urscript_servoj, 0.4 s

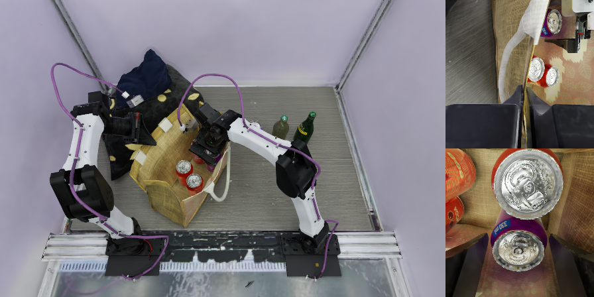R joints 46 121 107 -54 -7 -17, 315 40 104, 17 35 -92, 90 -43 0, 78. L joints 12 92 83 -70 52 25, 307 242 210, 27 -75 -60, -42 -66 63, 4. Camera -175 -2 971, 51 0 -86, 0 -100 0
servoj([0.8049, 2.1058, 1.8638, -0.9480, -0.1205, -0.2953]) # right
rq_move(31) # right
servoj([0.2014, 1.6091, 1.4491, -1.2294, 0.9009, 0.4447]) # left
rq_move(244) # left

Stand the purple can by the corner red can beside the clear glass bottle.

servoj([0.8054, 2.1159, 1.8706, -0.9544, -0.1300, -0.2914]) # right
rq_move(146) # right
rq_move(255) # left
